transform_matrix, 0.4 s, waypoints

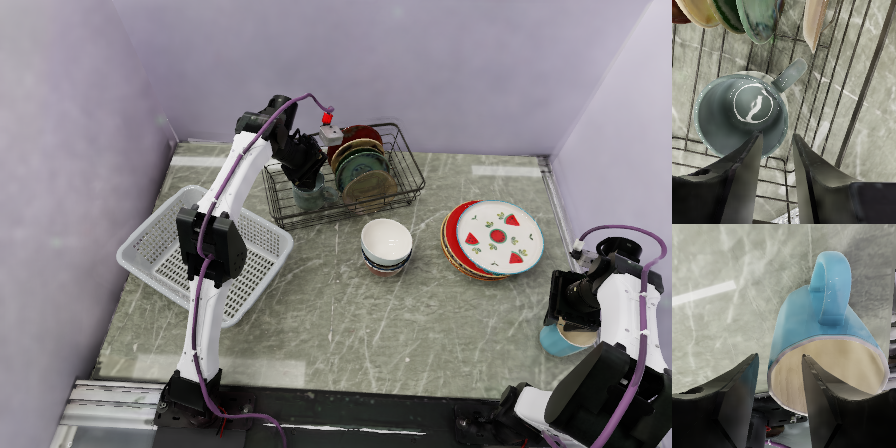R 193 -420 92, 23 -6 -97, -26 -97 -1, 38. L 504 125 151, 28 -52 -80, -86 -51 2, 28. Camera -122 24 903, 55 3 -83, 5 -100 -1
right matrix: 0.939 -0.260 0.227 0.193 -0.254 -0.966 -0.056 -0.420 0.233 -0.005 -0.972 0.092; gripper: 0.038
left matrix: 0.420 -0.862 0.284 0.504 -0.686 -0.506 -0.523 0.125 0.594 0.025 -0.804 0.151; gripper: 0.028

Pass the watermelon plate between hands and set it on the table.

right matrix: 0.938 -0.279 0.204 0.189 -0.269 -0.960 -0.073 -0.415 0.217 0.014 -0.976 0.137
left matrix: 0.407 -0.858 0.313 0.512 -0.677 -0.514 -0.528 0.109 0.614 0.003 -0.790 0.131
